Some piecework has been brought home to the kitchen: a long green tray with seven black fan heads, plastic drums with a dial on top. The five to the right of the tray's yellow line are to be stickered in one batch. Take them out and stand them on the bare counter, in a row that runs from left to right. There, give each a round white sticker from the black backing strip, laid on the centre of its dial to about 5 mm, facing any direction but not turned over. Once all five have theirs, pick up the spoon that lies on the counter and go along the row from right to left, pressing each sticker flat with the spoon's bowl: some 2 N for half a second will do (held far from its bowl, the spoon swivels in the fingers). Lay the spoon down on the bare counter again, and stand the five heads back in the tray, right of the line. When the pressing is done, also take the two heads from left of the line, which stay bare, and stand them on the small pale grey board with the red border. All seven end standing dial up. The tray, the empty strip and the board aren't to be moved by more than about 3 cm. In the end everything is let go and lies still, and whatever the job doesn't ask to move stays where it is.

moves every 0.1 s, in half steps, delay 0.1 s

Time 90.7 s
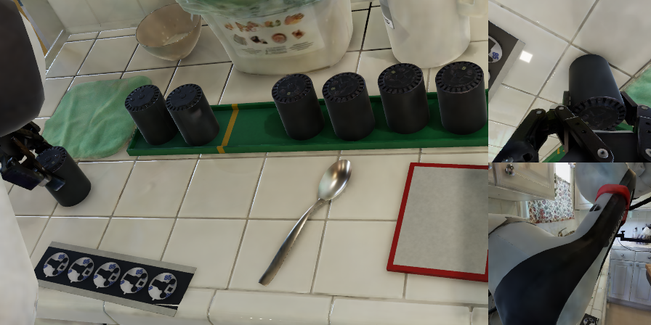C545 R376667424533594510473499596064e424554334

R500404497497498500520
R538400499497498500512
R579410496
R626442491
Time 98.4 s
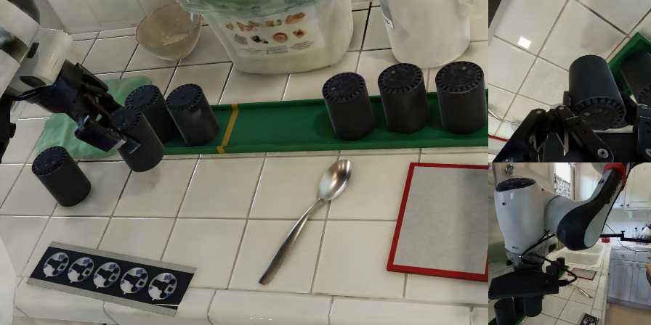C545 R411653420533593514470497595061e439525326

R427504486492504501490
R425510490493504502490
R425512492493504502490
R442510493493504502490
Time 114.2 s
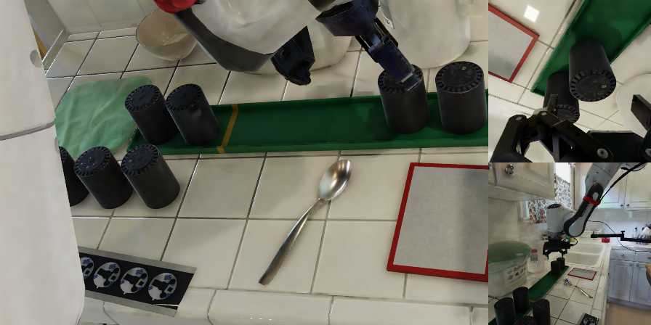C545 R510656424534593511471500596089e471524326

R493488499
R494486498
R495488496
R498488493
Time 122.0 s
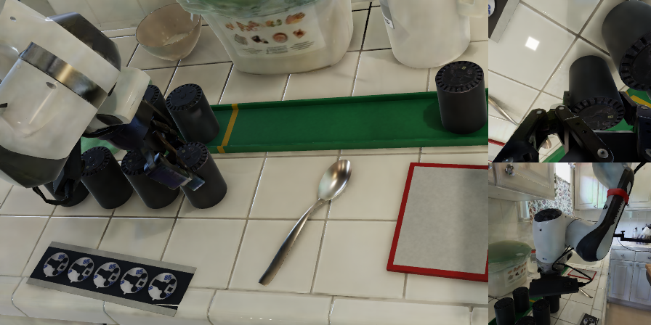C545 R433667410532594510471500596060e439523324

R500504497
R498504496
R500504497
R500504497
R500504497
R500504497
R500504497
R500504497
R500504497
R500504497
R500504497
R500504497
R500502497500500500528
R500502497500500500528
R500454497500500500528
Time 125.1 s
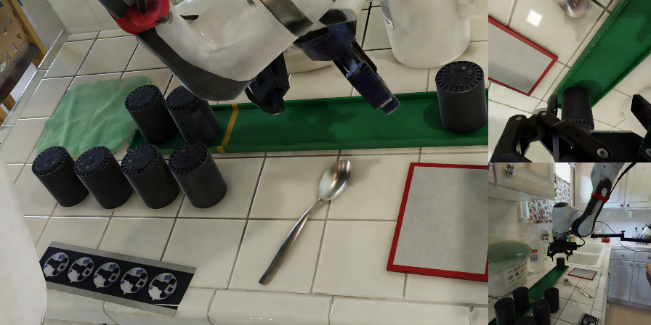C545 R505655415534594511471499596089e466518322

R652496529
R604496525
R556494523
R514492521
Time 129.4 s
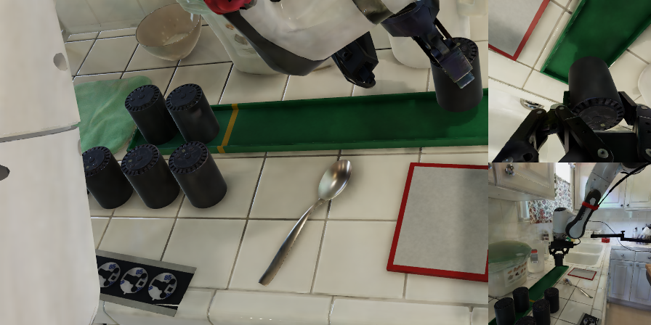C545 R523657422533593512470498595060e473525326

R420468453
R421476449
R414480448
R433480453
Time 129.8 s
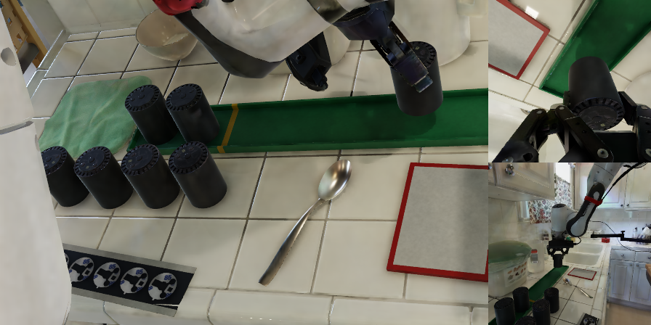C545 R510655420532594512470498595060e468521324

R429480455
R427478454
R418478452
R436478455
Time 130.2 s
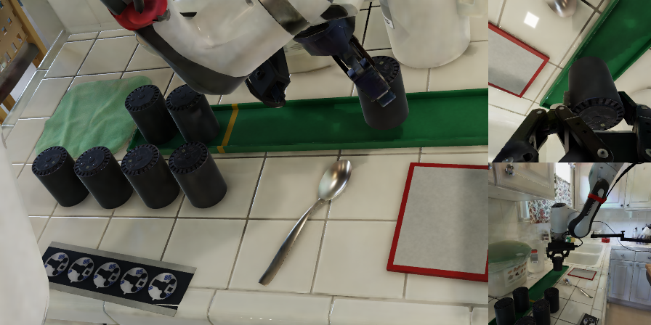C545 R500656418532594512470498595060e464519323

R433476456
R432476455
R420476453
R437478457
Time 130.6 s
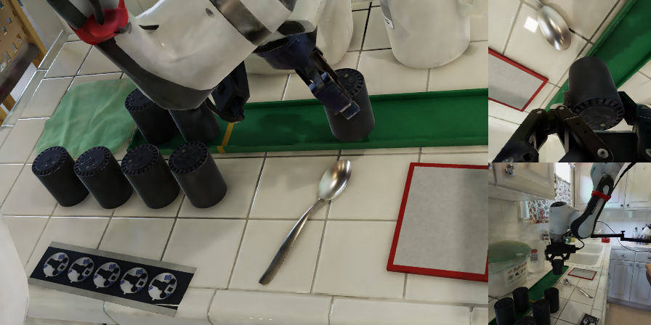C545 R488655416532594512470498595060e459517322

R433478456
R432478455
R423478453
R439478458
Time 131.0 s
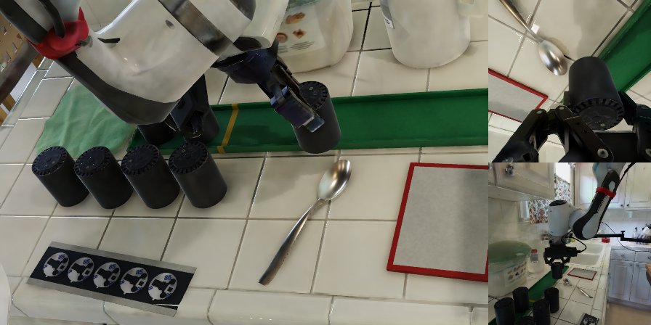C545 R475655413532594511470498596060e454515320

R436480458
R433482459
R423484456
R438484459
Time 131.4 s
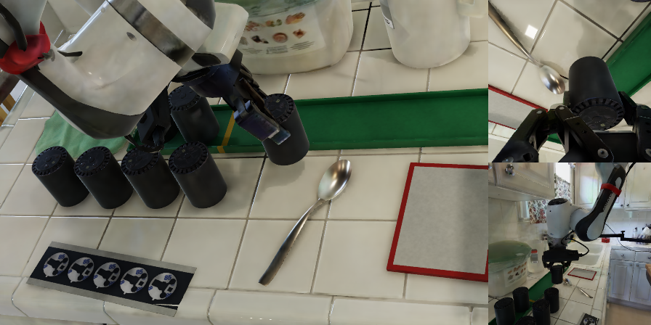C545 R465656411532594511471498596060e450515319

R436488458
R438490459
R453488463
R472506468
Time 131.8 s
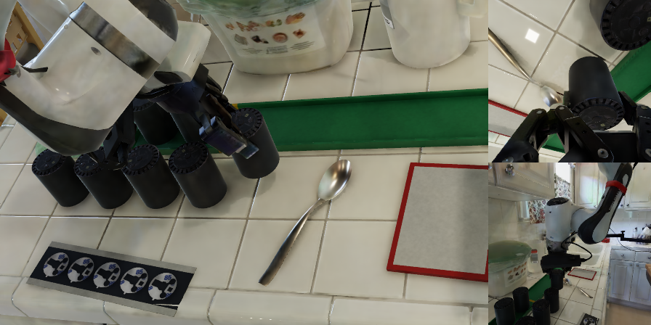C545 R455657409532594511471498596060e446514318

R491520473
R504528475
R505534481
R504534485
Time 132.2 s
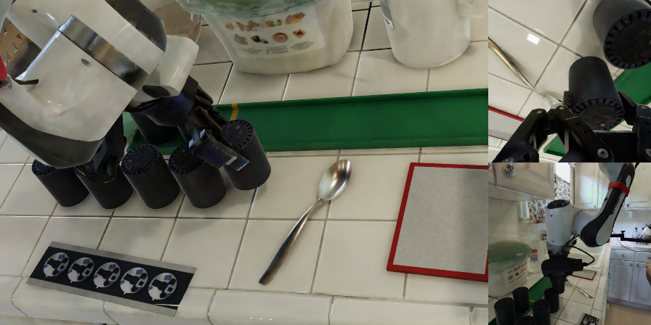C545 R452659407533594510471500596060e444515318

R502528491
R501522496
R503516500
R502514501
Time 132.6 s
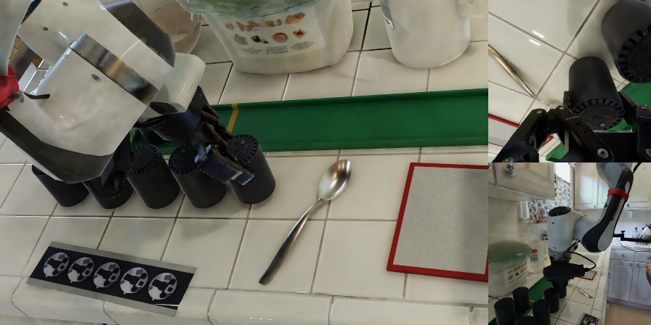C545 R452664405533594509471501596060e444518320

R503514502
R503514502
R502512501
R500506503
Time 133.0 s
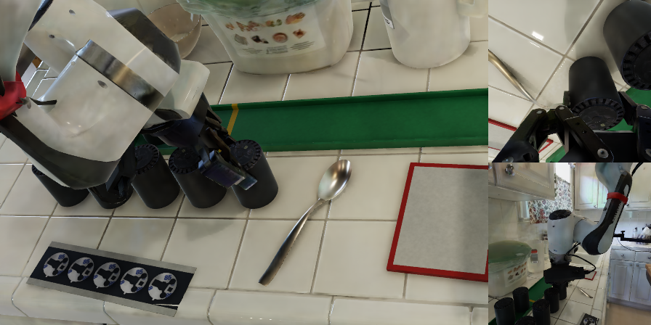C545 R452667405533594509471500596060e443519322

R500504503
R500504500
hold
hold
hold
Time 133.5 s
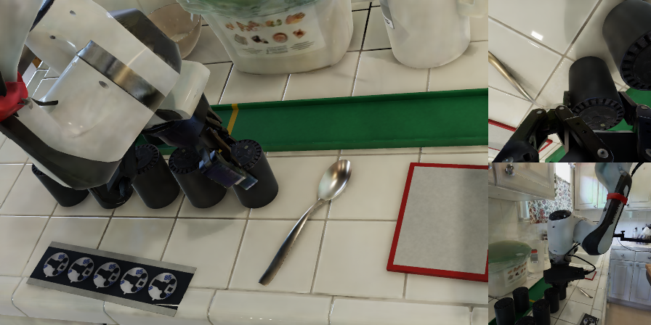C545 R452667405533594510471500596060e443519322

hold
hold
hold
hold
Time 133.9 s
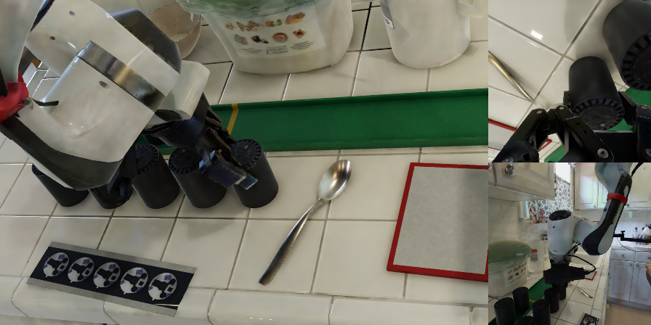C545 R452667405533594510471500596060e443519322

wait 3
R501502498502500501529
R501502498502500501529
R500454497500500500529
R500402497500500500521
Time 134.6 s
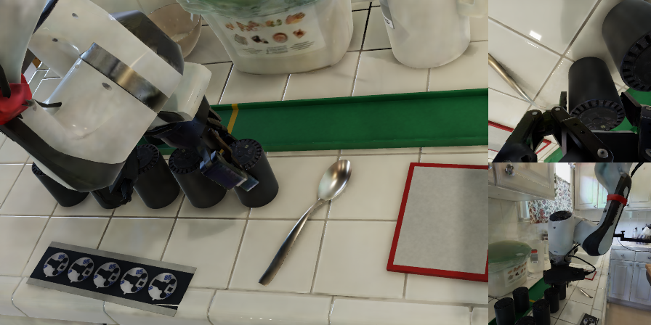C545 R452668405533594510471500596071e443519322

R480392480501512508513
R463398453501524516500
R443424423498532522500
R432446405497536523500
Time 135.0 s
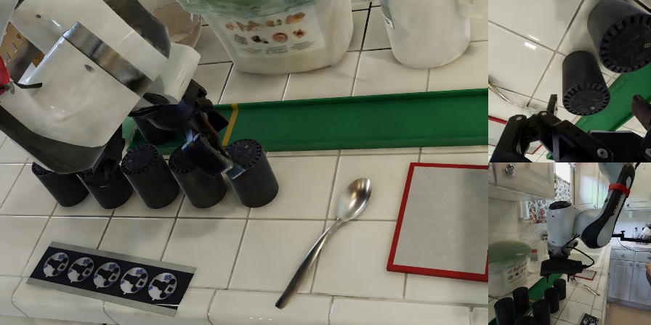C545 R450659406529595512477495597088e444515318

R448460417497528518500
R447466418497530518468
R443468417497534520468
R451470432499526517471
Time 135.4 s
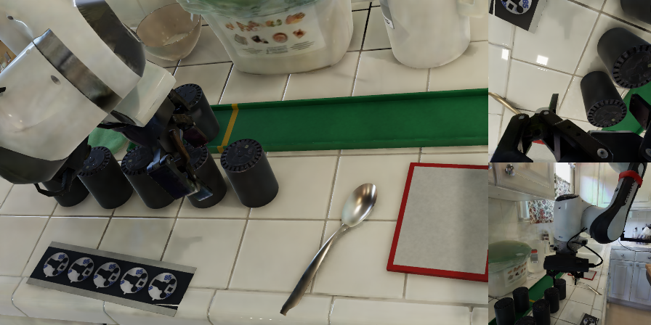C545 R441657395521598507496494600076e445510312

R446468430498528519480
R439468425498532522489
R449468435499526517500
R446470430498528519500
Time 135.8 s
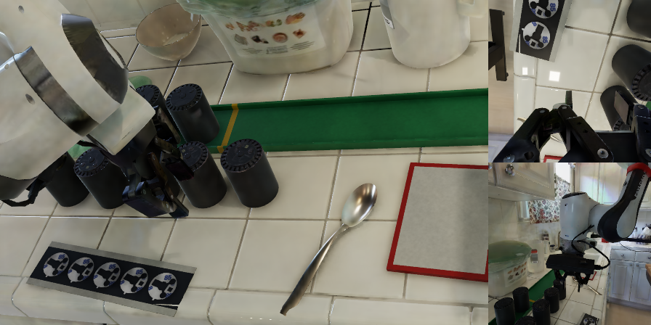C545 R434657388515599504509495599056e444507309

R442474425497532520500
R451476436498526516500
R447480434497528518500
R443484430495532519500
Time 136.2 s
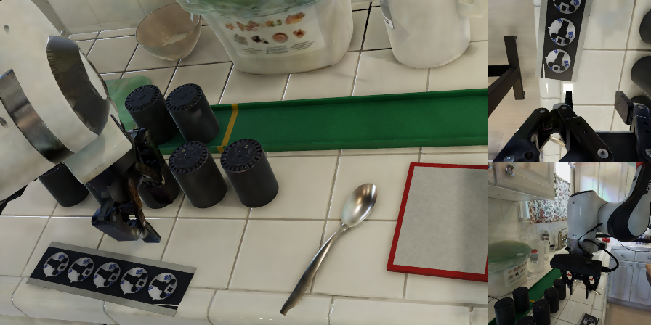C545 R426658380507600501525497597056e444505306

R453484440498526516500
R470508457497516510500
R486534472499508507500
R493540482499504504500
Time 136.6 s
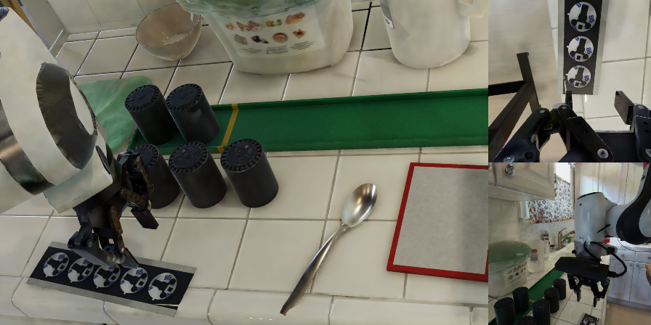C545 R420660374501600500535500594056e443506306

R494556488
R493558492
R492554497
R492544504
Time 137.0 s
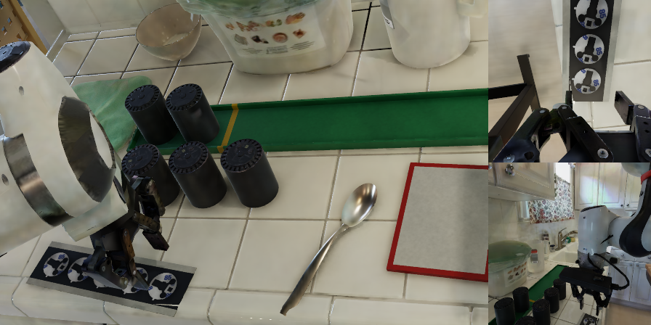C545 R421669371500600500536500593056e442510311

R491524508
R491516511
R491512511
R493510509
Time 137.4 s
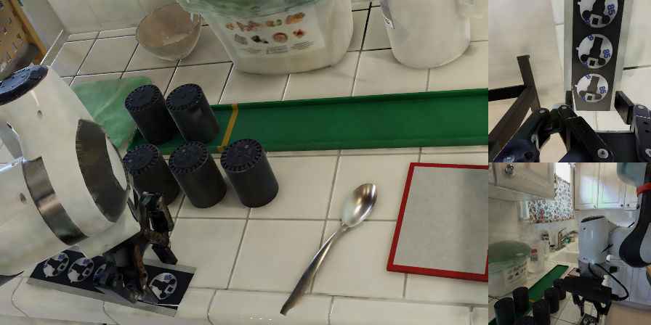C545 R421676371500600499536501593056e440514316

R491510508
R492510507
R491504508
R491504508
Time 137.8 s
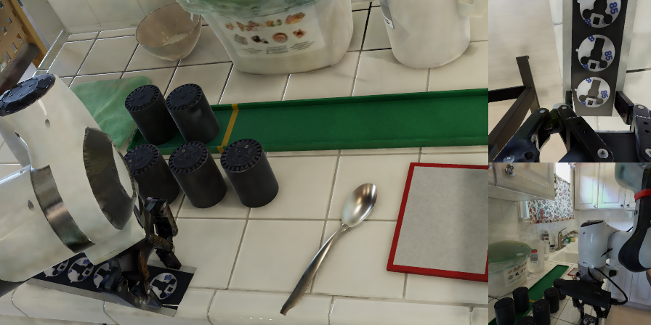C545 R421679371500600499536501593056e440516318

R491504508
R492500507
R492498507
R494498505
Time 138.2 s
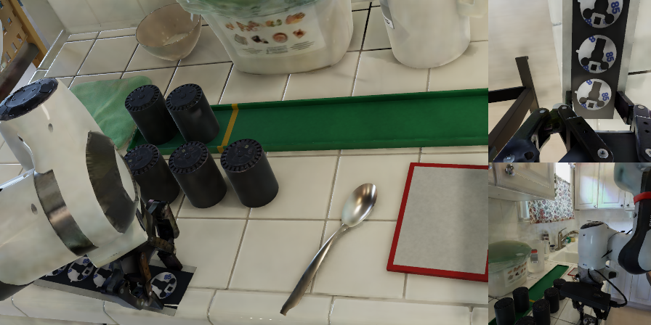C545 R421680371500600500536500593056e439517319

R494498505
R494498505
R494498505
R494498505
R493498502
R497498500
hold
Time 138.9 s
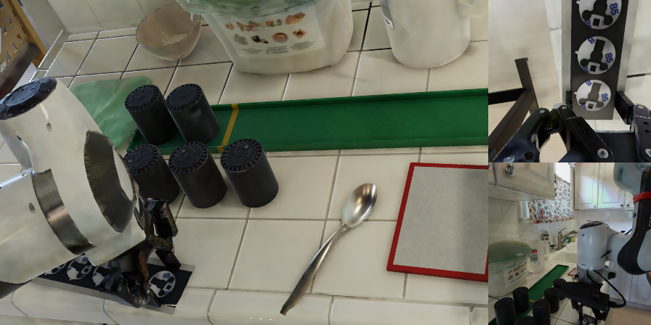C545 R420680372500600500537500593056e439517319

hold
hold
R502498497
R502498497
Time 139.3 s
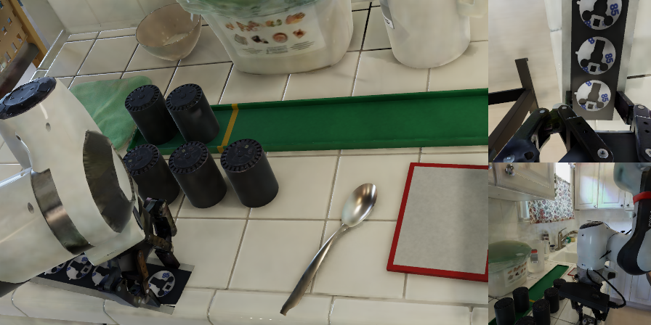C545 R419680372499600500536500593056e439517319

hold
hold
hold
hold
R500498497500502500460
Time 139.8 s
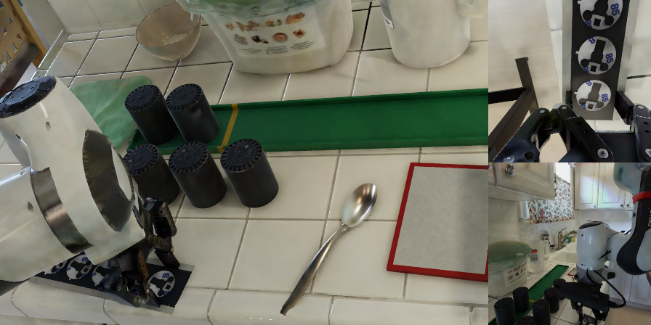C545 R419680372500600500536501593056e439517319

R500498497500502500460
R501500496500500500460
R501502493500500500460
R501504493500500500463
